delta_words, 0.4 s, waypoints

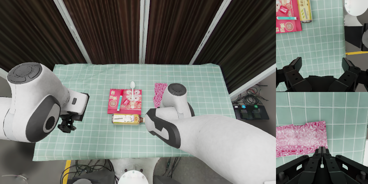R 138 818 197, -1 99 -13, -3 -13 -99, 1. L -257 602 164, -2 100 -4, -13 -4 -99, 85. Camera 898, 0 91 42, 100 1 0

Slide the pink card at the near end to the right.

R left 4 down 14 away 3 tipright 1 close 1
